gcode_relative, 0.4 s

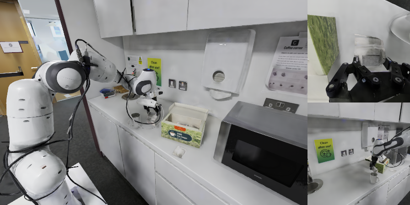R 655 50 98, 14 6 -99, -29 96 1, 65. Camera 54 -540 587, 65 63 -42, 68 -73 -3

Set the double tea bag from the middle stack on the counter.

G91 G1 X44.5 Y13.6 Z-36.2 A-0.1 B-0.2 C-0.1 S24.4
